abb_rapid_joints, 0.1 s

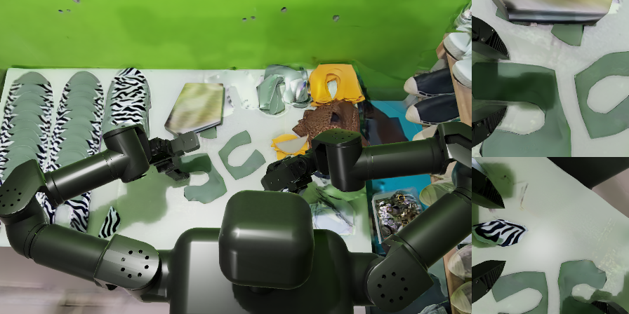R joints -107 -51 114 -146 -42 48 38, 260 -67 89, -9 31 -95, 87 48 8, 72. L joints -82 74 -97 -132 49 58 -24, 350 222 10, 12 -29 -95, -96 -28 -3, 66. Camera -24 45 1207, 32 1 -95, 1 -100 0
T_ROB_R: MoveAbsJ [-107.4,-51.2,113.7,-145.7,-42.0,47.7,37.9], vmax, fine, tool0;
T_ROB_R: g_MoveTo 72.4;
T_ROB_L: MoveAbsJ [-81.9,73.8,-97.1,-132.2,48.6,57.5,-23.6], vmax, fine, tool0;
T_ROB_L: g_MoveTo 66.2;

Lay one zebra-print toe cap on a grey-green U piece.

T_ROB_R: g_MoveTo 73.3;
T_ROB_L: MoveAbsJ [-83.1,74.4,-96.2,-133.4,49.4,58.9,-24.4], vmax, fine, tool0;
T_ROB_L: g_MoveTo 67.0;
